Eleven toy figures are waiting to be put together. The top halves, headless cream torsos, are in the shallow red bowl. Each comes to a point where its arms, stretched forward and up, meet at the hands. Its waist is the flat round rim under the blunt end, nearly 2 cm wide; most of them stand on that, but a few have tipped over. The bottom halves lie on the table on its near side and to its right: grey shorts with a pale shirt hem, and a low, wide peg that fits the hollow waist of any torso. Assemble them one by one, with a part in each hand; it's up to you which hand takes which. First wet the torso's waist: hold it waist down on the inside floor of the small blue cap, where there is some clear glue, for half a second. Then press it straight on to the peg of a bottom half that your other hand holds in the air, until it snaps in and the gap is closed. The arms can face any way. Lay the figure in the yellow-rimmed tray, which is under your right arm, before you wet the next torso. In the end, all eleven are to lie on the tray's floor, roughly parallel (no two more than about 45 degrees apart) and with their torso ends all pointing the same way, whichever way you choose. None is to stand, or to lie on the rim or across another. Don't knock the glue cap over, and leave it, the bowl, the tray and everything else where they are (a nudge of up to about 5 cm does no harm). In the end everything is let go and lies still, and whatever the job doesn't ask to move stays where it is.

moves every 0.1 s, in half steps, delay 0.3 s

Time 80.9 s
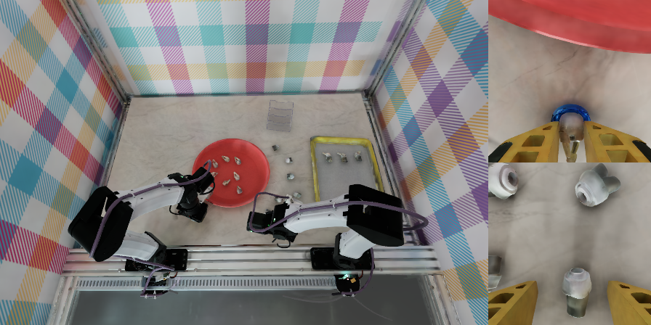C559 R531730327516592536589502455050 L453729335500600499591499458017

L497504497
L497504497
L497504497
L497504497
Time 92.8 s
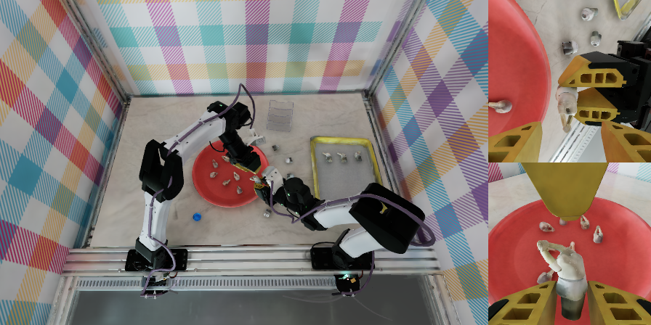C559 R510708361432538563568501573020 L503696362547579461561439449044

R664598451409512468490 L464558551500394564489
R649556471422518478490 L469556549507396556494
R638526485434522485490 L474546549513398549500
R636534490437526486490 L479542546518398545500
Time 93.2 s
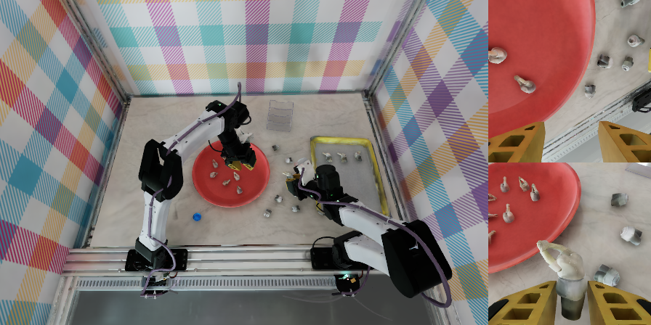C559 R541714365449560561582512556020 L497701367535589471590459483036

R638548491435532487490 L481536546522398540500
R652552492441536480490 L480534544526404534500
R668548498448542471490 L481534541526408530500
R665542503457540471490 L485532535526424524500
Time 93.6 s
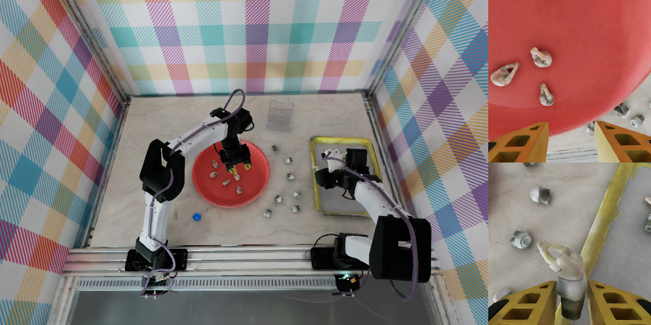C559 R568715370469580552593514533020 L494710371522596484595483526033

R656542507463536477490 L490530531525438517500
R619554502470528487490 L489530520520456515500
R588564496475520493490 L486532513515470513500
R543572488482510499490 L489518514514480511500
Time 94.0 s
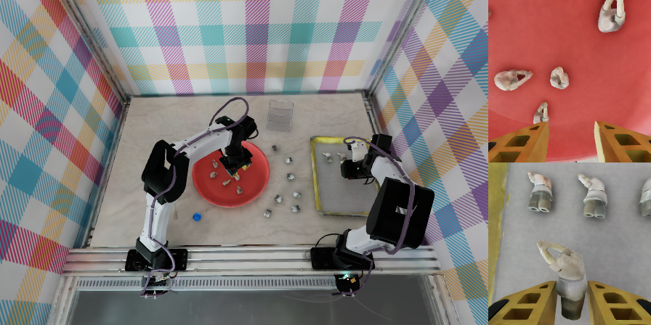C559 R596718375493591540600505507020 L492717373511599495580494559033

R517568490489504500490 L489512514513486510500
R507550495 L491506515512490508500
R498542490495500502490 L492506512512494508500
R495540483491500504490 L491504510510494509500
